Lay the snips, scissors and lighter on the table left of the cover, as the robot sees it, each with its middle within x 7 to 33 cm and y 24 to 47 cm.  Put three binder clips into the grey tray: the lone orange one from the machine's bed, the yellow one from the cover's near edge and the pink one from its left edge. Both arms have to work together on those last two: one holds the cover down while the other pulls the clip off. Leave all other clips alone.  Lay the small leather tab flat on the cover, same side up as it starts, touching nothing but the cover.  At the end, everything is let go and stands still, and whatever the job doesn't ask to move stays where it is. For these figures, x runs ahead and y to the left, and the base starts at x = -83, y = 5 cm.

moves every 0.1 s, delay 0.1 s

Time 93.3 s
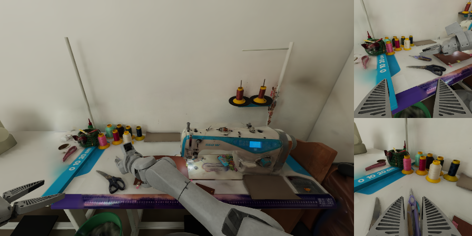C527 R426632399442545568576501565045e532591279 L383616338539550578590498457119e394558199 E500527

R502502501
R501501500
R501501500
Re504500503
hold
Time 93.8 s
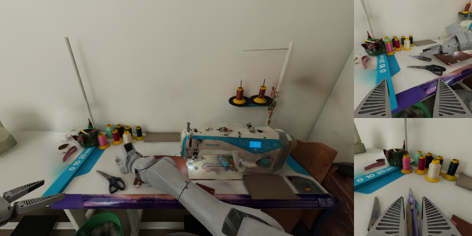C527 R427633398442546567576501565045e532591279 L383616338539550578590498457119e394558199 E500527

R500498502
R499498500
hold
hold
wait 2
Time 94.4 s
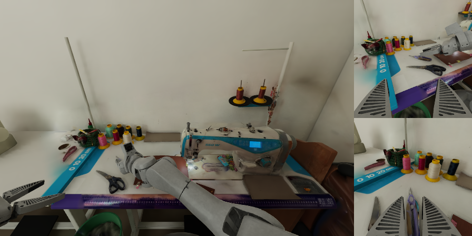C527 R427633399442545568576501565045e533591280 L383616338539550578590498457119e394558199 E500527

hold
R506500499500501500460
R512500497500502500460
R515503495500502500474
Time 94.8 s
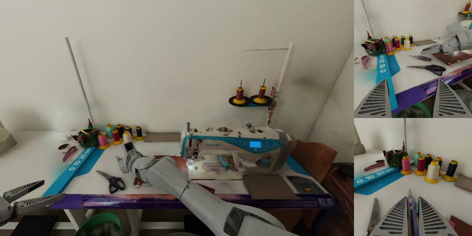C527 R429631398443544569577500564000e535592279 L383616338539550578590498457119e394558199 E500527

R517505495499503500500
R518506495499503500500
R517505494499503499500
R517505495499503499500
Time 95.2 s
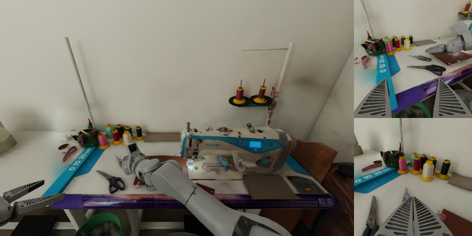C527 R434631397445544571579500561000e538595276 L383616338539550578590498457119e394558199 E500527

R515505495
R516506495499502500500
R517505495499503500500
R517505495499503499500
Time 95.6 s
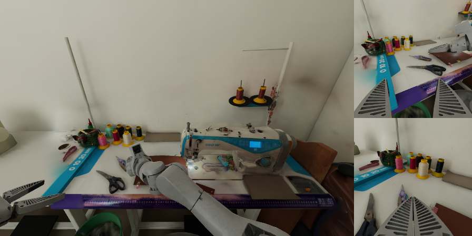C527 R440631396447543573581500559000e540597273 L383616338539550578590498457119e394558199 E500527

R517505495499503499500
R517504495499503500500
R517505494499503500500
R517505494499503499500
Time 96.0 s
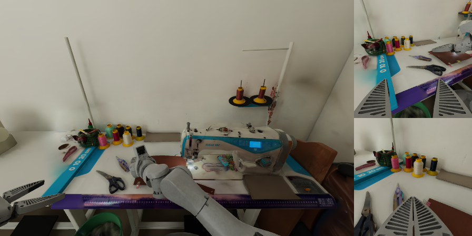C527 R446630394450543575583501555000e543599269 L383616338539550578590498457119e394558199 E500527

R516505495
R516505496500503500500
R517505496500503500500
R517503496500503500500
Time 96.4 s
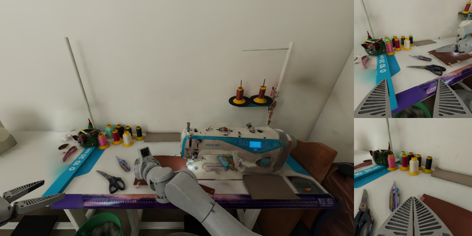C527 R451631392452543577585501553000e546600266 L383616338539550578590498457119e394558199 E500527

R518502497500503499500
R518504496499503499500
R518504496499503499500
R518504495500503499500
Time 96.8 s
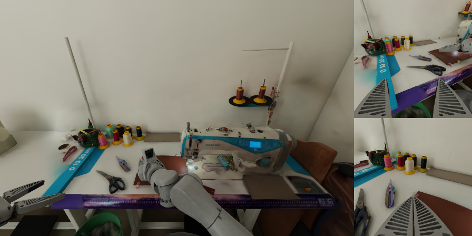C527 R457630391455543578587501549000e548602263 L383616338539550578590498457119e394558199 E500527

R516505495500503499500
R517504496500503499500
R517502497500503500500
R518503497500503499500
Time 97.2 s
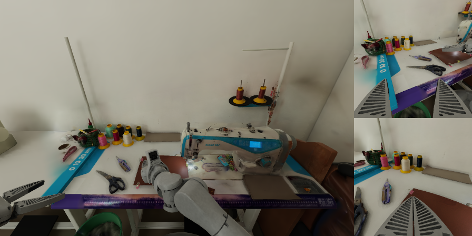C527 R462630389458542580588500547000e550603259 L383616338539550578590498457119e394558199 E500527

R519503497500503499500
R519503496499503499500
R519504496499503499500
R517504495500503499500
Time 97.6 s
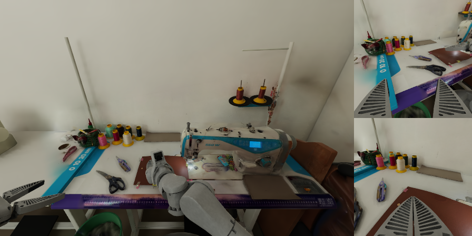C527 R469629388461542582590500543000e553603256 L383616338539550578590498457119e394558199 E500527

R516505495500503499500
R516503496500503500500
R517501497500503500500
R518502497500503500500
